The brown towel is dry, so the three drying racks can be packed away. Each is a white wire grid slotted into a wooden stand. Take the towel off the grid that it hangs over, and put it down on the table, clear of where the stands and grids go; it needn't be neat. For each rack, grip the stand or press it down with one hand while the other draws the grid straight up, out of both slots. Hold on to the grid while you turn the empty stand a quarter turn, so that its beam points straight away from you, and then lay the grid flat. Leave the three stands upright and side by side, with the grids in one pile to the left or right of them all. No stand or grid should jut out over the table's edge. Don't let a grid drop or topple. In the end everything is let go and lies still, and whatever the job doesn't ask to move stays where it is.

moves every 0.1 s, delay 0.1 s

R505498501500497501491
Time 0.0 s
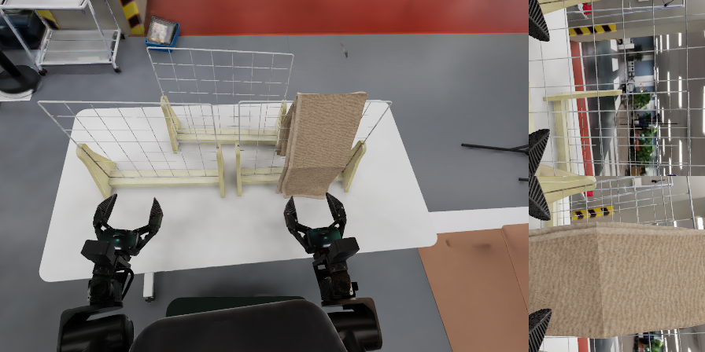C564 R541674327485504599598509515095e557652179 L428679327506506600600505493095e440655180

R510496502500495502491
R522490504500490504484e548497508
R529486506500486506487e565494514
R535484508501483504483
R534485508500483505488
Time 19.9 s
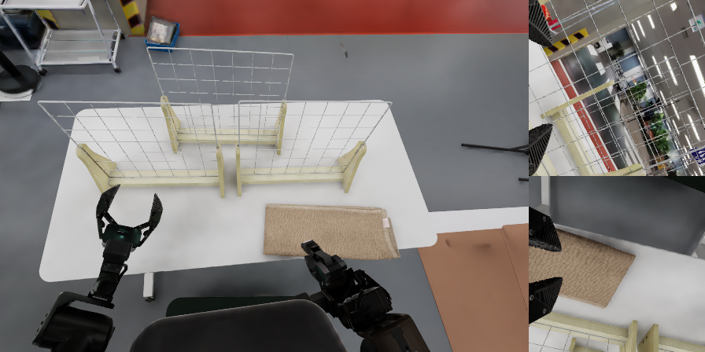C564 R539695289477579556470439574031e589638174 L429677329510503599590542490086e411649183

R475492516500491493500 L500494503503501511494
R469489522501490493500 L501493504503502512495
R478492515501494496500 L500495503502501508500
R478493516501494496500 L501494503502501507500
R475497517500492493500 L502493503503501510500
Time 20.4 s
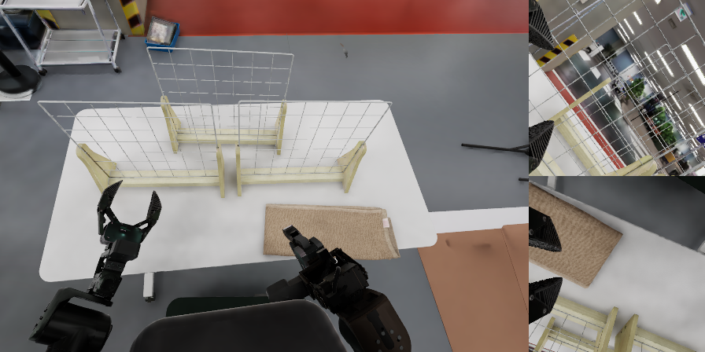C564 R528691297478582553455443568031e586648189 L429676330511502599582557489081e409649185

R469493523501490493500 L501492504503501512500
R478495515500493496500 L501494503502501508500
R479496516501494495500 L501493503503502507493
R475499518500492493500 L502493503503502510493
R469497522500490493500 L501493503503502512494
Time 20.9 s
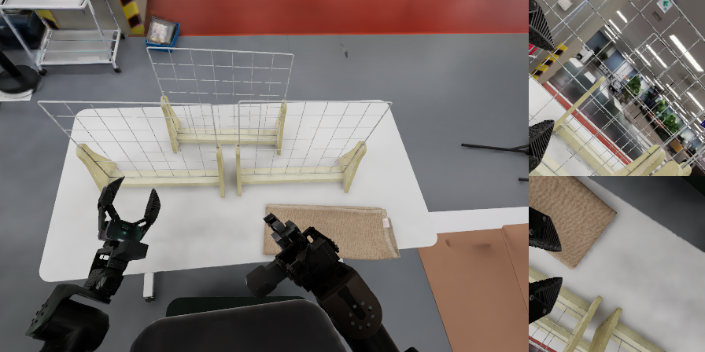C564 R516689305480584551440449561031e579656205 L430674332513501599570571490078e406648186

R481497516500493495500 L502493502503501508500
R480498516501493495500 L502493503503501508500
R476500518500491492500 L503493503503502511500
R473499520500490492500e489497546 L502492504504502512500
R472499521501488491500e492493550 L503491504504503514500
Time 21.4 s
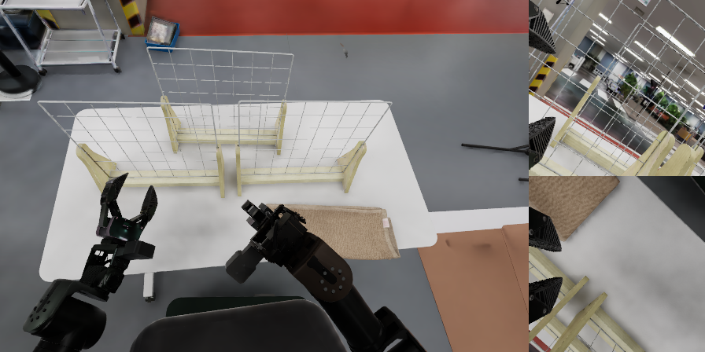C564 R504688314482586548425457551031e571658224 L430672333515500599555583491074e403647188

R473501522501486488500 L503491504504503516500
R480500516500490492500 L503492503503502511500
R482501515500490492500 L504492503503502511500
R480504515500487488500e492483542 L504491504504503516500
R486501511501492492500e498485534 L504493503503503510500
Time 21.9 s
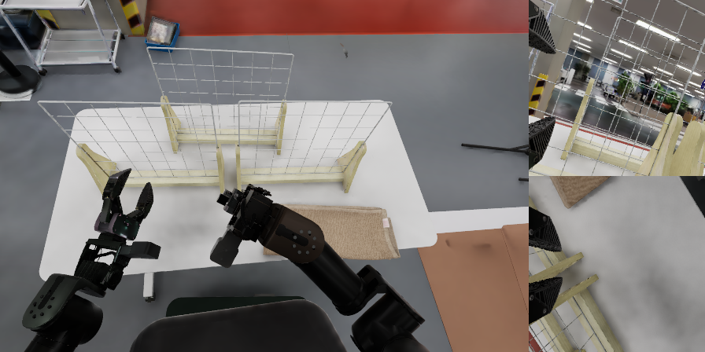C564 R492689323487589544410470533031e566654244 L430670335518500598531595494074e400645190

R490501512501491492500 L504493503503503511500
R488506509500488490500 L504493503504503515500
R490502509501492492500 L504492503503503510500
R492502507500492493500e497483524 L505494502502503507500
R492504506500491492500e498480527 L504494502503502508500
